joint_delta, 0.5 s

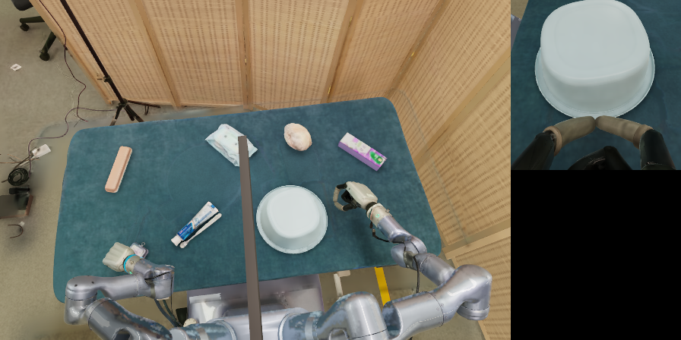R joints 9 -70 38 -86 -105 22 40, 388 -304 111, -4 67 -74, 100 5 0, 0, tips 7 103 104, -4 108 139, -13 81 90, -30 76 87, -48 78 84. L joints -31 -90 -22 -102 -8 98 40, 289 416 26, 19 -17 -97, 56 83 -3, 84, tips 8 72 136, 22 144 143, 29 76 97, 41 77 77, 57 76 69. Camera 19 -9 1231, 42 -3 -91, -9 -100 -1

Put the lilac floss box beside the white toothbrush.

Rt500500500i500500500 L499492502511503497499459t499510493i501489500
